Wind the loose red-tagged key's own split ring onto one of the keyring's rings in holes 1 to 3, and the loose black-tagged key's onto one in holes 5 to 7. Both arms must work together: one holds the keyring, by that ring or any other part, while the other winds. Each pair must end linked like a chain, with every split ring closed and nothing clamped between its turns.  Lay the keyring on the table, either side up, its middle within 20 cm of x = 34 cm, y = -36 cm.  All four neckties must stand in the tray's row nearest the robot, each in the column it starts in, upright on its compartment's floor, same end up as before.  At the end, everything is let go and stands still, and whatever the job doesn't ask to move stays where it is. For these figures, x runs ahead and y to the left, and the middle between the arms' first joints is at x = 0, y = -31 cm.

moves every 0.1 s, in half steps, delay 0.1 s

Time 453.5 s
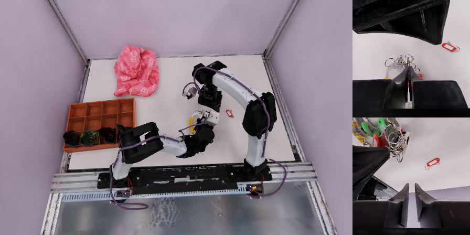C562 R547708369511599494531503595015 L532711365528515595594516470002

R527530519512498517500
R529530518512498517500
R529530520512498517500
R531534520512498517500
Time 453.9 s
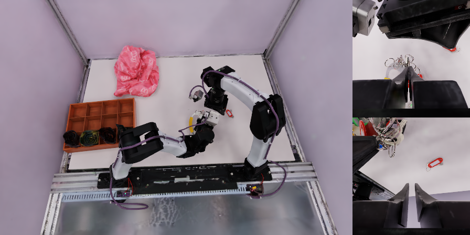C562 R555712368506600494531504595015 L532711365528515595594516470002

R534538521512498519500
R519526521511498515500
R507526523513496515500
R497528524513496515500
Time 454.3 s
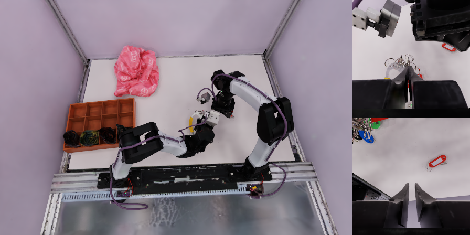C562 R561717368501600496532503595015 L532711365528515595594516470002

R495526518510498514500
R495526518509498514500
R494522523510500514500
R494524521510500514500
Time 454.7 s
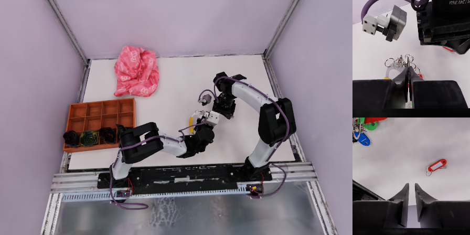C562 R562721368498600497531503595015 L532711365528515595594516470002

R491518519508500512500
R489516520509500510500
R489514520509500510500
R490514516507500508500
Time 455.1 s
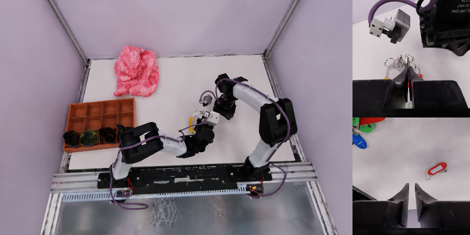C562 R562724368496600498530503595015 L532711365528515595594516470002

R490514516506500506500
R491514517506500506500
R493514517506502506500
R492510515504502507500
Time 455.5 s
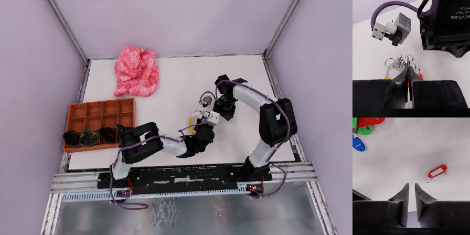C562 R562726368495600499530502595015 L532711365528515595594516470002

R492508515504502505500
R492506515504502505500
R492506515504500505500
R492506515504500505500
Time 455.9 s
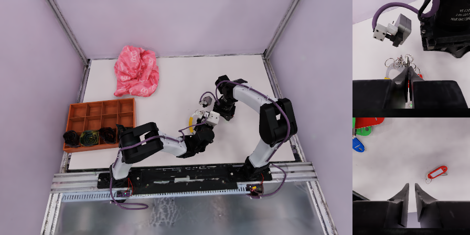C562 R562726368494600500530502595015 L532711365528515595594516470002

R493506512
R495504510
R497504505
R499504502
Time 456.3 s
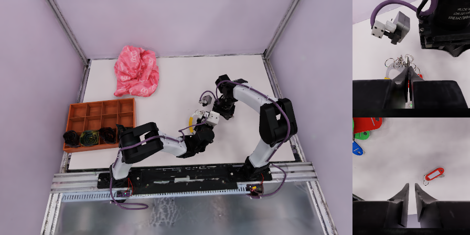C562 R561726370492600502530501595015 L532711365528515595594516470002

hold
hold
hold
hold
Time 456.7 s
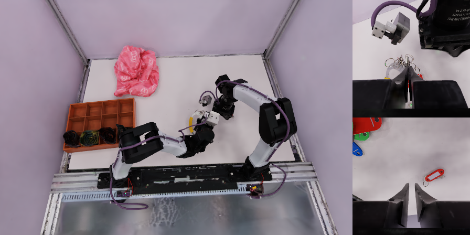C562 R561727370492600501530502595015 L532711365528515595594516470002

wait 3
R498498507503498503500
R496496514506494506500
R492496523512490511500
R488496531515486516500
R484494538522480523500
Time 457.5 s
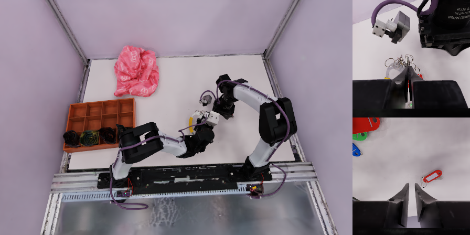C562 R561727372489599503527500596015 L532711365528515595594516470002

R481494541525476526500
R476492543528472531500
R468486547533468534500
R463482549536466537500
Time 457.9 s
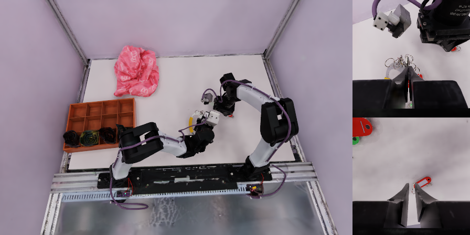C562 R559728378477597510518494598015 L532711365528515595594516470002

R459480550537464539500
R456478549539464538500
R453476550539464540500
R449474545539464540500
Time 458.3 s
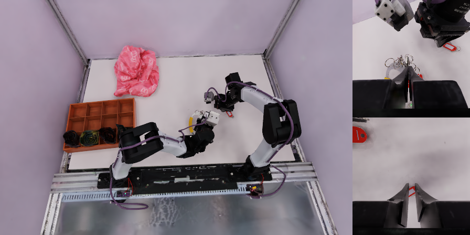C562 R556728384459590518506482598015 L532711365528515595594516470002

R446470544540462542500
R445466540540462542500
R446466535540462542500
R445468532540462542500
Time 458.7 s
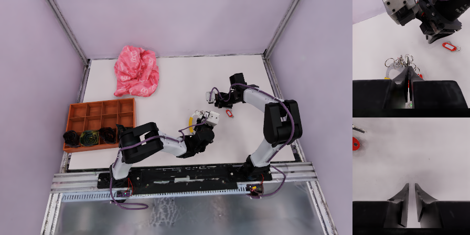C562 R550726390442578524495467594015 L532711365528515595594516470002

R444470528538462541500
R444474521538462541500
R444476515536462541500
R446478508534462542500
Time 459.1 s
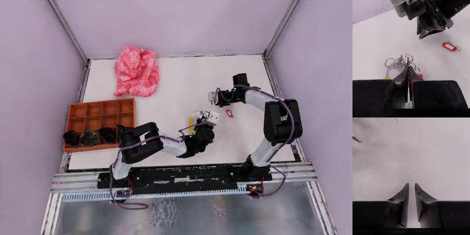C562 R545723394426562525488451586015 L532711365528515595594516470002

R447474506534462542500
R447472504536462541500
R449470497536462541500
R451472490533464540500
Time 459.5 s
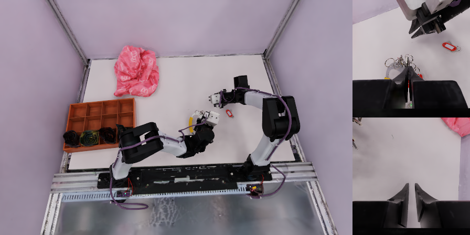C562 R539722396413545520485437576015 L532711365528515595594516470002

R456474486531466539500
R464476484527472534500
R470480484524474530500
R471482482523476527500
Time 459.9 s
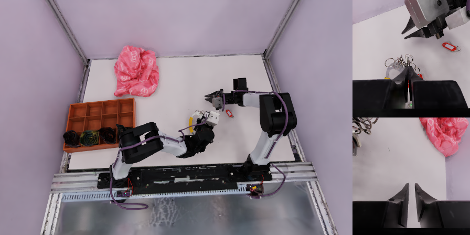C562 R534720396406530514486426565015 L532711365528515595594516470002

R476484484518478524500
R482492482512484517500
R488500483506488513500
R491500484503492510500
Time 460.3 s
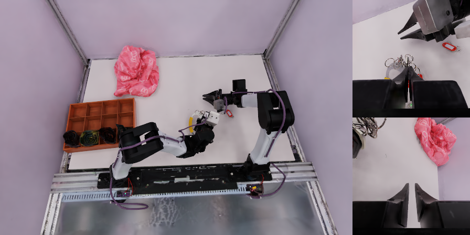C562 R532719396403522509487420558015 L532711365528515595594516470002

R493502483500494506500
R495502483499496504500
R495502485497496505500
R495502485497496505500
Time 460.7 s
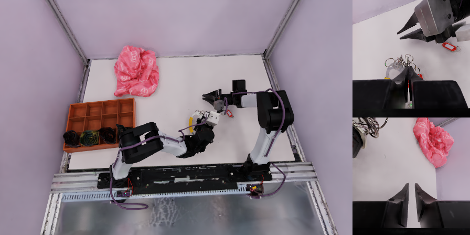C562 R531719396403521509488419557015 L532711365528515595594516470002

R495500485497496505500
R495502485495496504500
R496500489
R496500495
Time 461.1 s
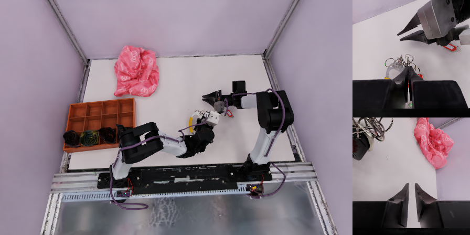C562 R531719395402520508488419557015 L532711365528515595594516470002

hold
hold
hold
R505502496494504500500
R510502493491508499500
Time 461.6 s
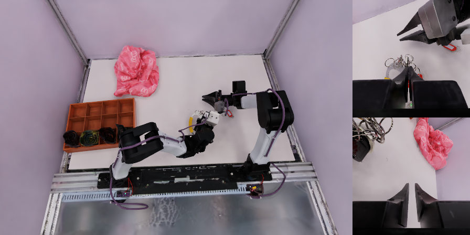C562 R531719394402519507488419558015 L532711365528515595594516470002

R519500488484514496500
R524492489484518495500
R533480492483524493500
R541476496483530491500
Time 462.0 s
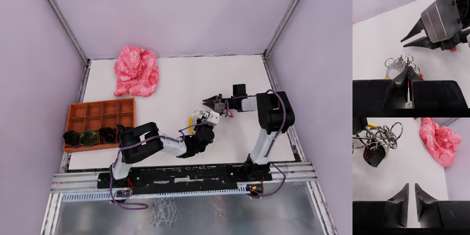C562 R533721389402520508491428568015 L532711365528515595594516470002

R543478491478534488500
R544482487473538485500
R543484483470538484500
R542486479466540485500
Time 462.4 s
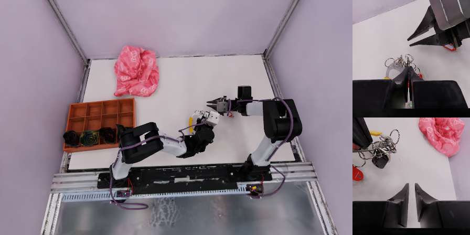C562 R537718385405526518498437578015 L532711365528515595594516470002

R540490475462540486500
R537496472460540485500
R535494471460540485500
R532492469460542485500
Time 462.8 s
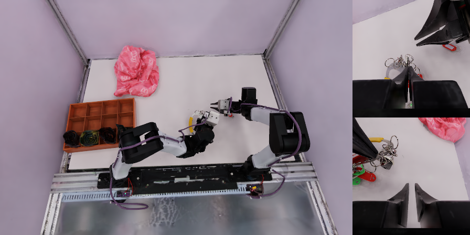C562 R541715380410533527508450586015 L532711365528515595594516470002

R529492464455542484500
R526490463455542484500
R517490461453542483500
R512488465453544483500
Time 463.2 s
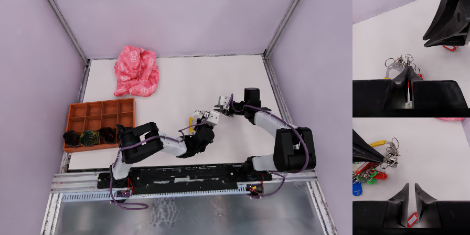C562 R544712374417543534521468592015 L532711365528515595594516470002

R509482474455544482500
R508472485457546484500
R504470493459546483500
R500472494461546483500
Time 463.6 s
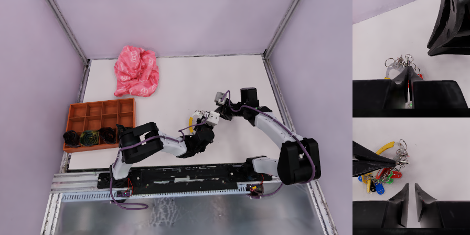C562 R543710369425556535534488593015 L532711365528515595594516470002

R495474497461546483500
R494474502464548484500
R494476508464548484500
R495482510461548483500
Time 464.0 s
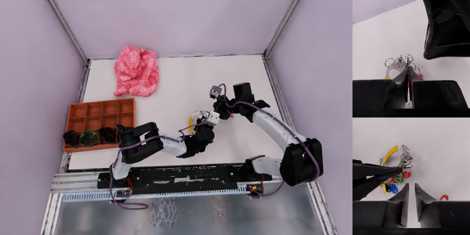C562 R539707366434567534549505587015 L532711365528515595594516470002

R493486512461548483500
R492486515463546482500
R498490513477536486500
R500492515486528488500
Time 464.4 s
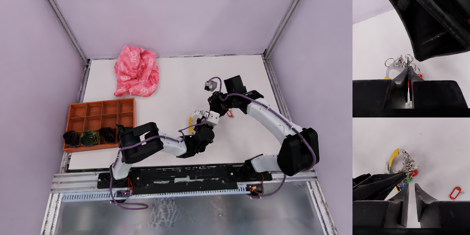C562 R536706367444578529564519574015 L532711365528515595594516470002

R502496514490522488500
R498496521497516490500
R494496527504510493500
R495498525508508493500
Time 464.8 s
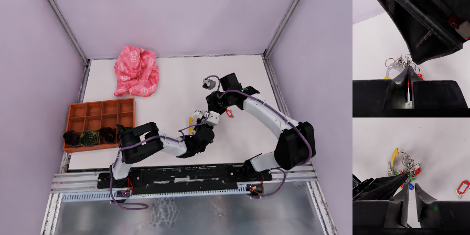C562 R535708366448582526570523568015 L532711365528515595594516470002

R494498527511504495500
R496494528513504496500
R497492530513504496500
R499488530516504497500
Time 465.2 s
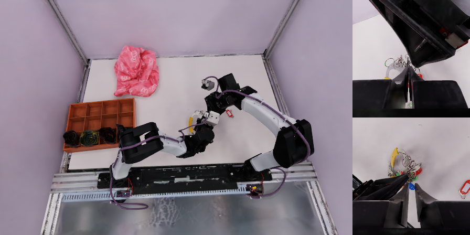C562 R535709366449583524571524566015 L532711365527515595594516470002

R499488530516502497500
R499488530516502497500
R498488528516502497500
R497488526514502498500
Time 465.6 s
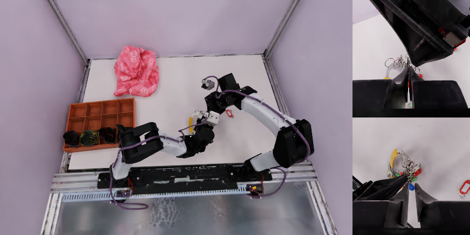C562 R535709367450582527572522566015 L532711365528515595594516470002

R498490520511500496500
R498490513508500498500
R499492509
R499492504
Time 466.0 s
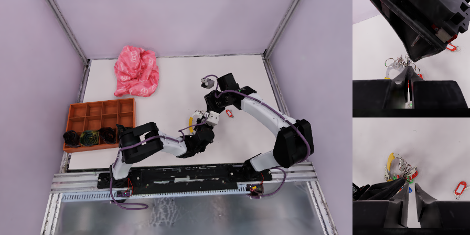C562 R535708369451582530572518566015 L532711365527515595594516470002

R499496502
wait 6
R498504499
R496506499
R496508499
R494508500
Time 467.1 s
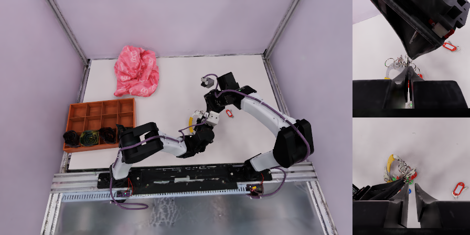C562 R534708370451582531572518567015 L532711365527515595594516470002

R494508500
R494508502
R494510502
R494510500
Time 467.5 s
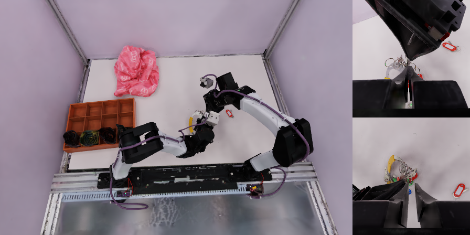C562 R533708370451582531572518567015 L532711365527515595594516470002

R494512500
R498510499
R499510498
R501510498
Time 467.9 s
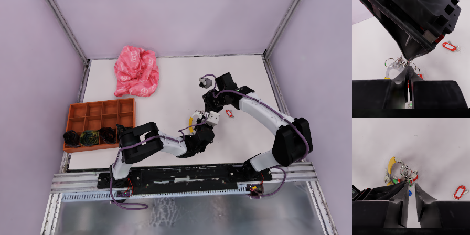C562 R533708370450581531571518568015 L532711365527515595594516470002

R501510498
R503510497
R503510495
R503510495
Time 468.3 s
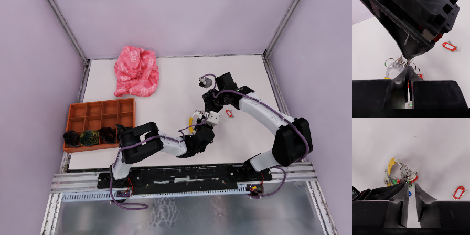C562 R532708371450581532571517568015 L532711365527515595594516470002

R503510495
R503506495
R501504498
hold
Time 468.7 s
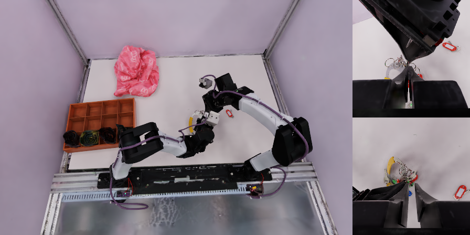C562 R533710370451582531572518567015 L532711365527515595594516470002

hold
hold
R498500501
R498502501
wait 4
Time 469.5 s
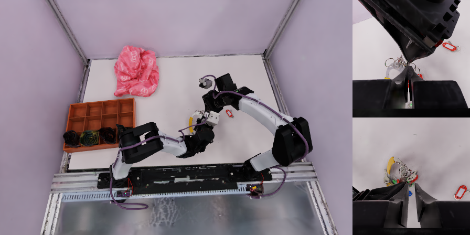C562 R533710370451582531572518567015 L532711365527515595594516470002

R498502501500500500486
R500502500500500500486
R500500500500500500491
hold
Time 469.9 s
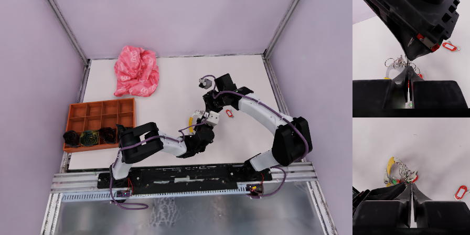C562 R532710370451582531572518567003 L532711365527515595594516470002

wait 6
R499500498504500493498
R498500499507498488498
R498500499511498480498
R497498497512500478498
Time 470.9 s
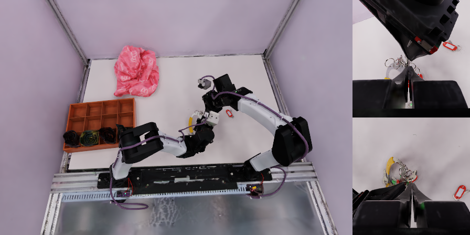C562 R532710370454583533572513568003 L532712365527516595594517470002

R499496498512500478498 L502496501
R499494498511500476498 L504494501
R501492498504500474498 L504494501
R503492497498502471498 L504492501
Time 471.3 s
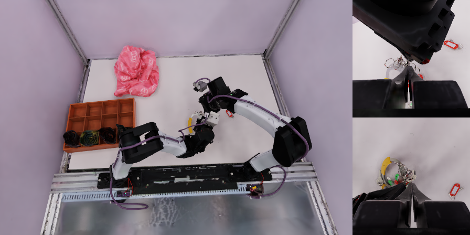C562 R531711370463585538573500569003 L531712365527516595594518470002

R505492496491502469498 L505492503
R508492493489504470498 L506494500
R510494491488504468498 L506494500
R511494488488506468498 L506494498
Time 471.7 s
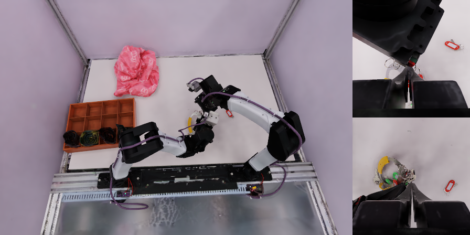C562 R530711370475590535572493569003 L531712366526516595594518471002

R511496488486506469498 L506496498
R512496486485506471498 L506496498
R514496485484506474498 L506496498
R514496483484506474498 L506498498
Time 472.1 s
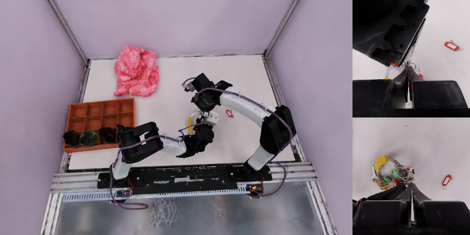C562 R530711370487594531572487568003 L531712366526516595594517471002

R516496483482506474498 L506498498
R518498482481506472498 L506498498
R517498480481506472498 L504498499
R519498480481506472498 L504498499
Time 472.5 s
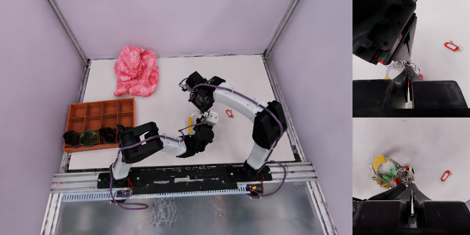C562 R530711371496596526572484568003 L531711366526515595594517471002

R518496478480506470498 L504498499
R520496477480506470498 L504498499
R520496477484506476498
R520496477488504483498
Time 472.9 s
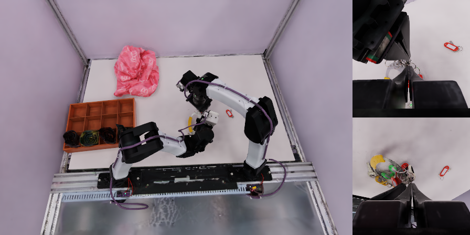C562 R530711371507598521572481567003 L531711366527515595594516471002

R518494478490502488498
R515494481491502490498
R513494481491502492498
R513494481491502492498
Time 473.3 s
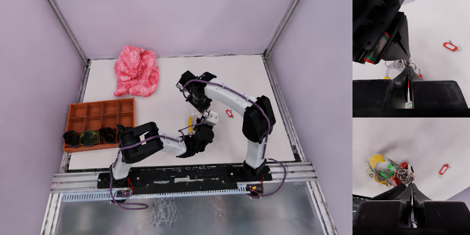C562 R530711371508598521572480567003 L532711366527515595594516470002

R513496481491502492498
R509496483492500494498
R508498485493500496498 L497502503
R506500486495500497498 L495504504
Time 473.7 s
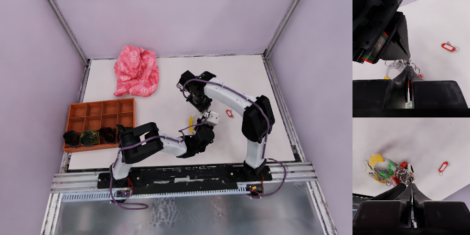C562 R531711370511598520572479566003 L533711365528515595594515470002

R507500488 L493504504
R505500490 L493504504
R505500490 L493504504
R505500490 L493506504
R505500490 L495504504
R503500491 L494504502
R503500491 L494506502
R503500491 L494506502
R503500491 L494504502
R504500493 L494504502
R504500493 L494504502
R504500493 L494504502
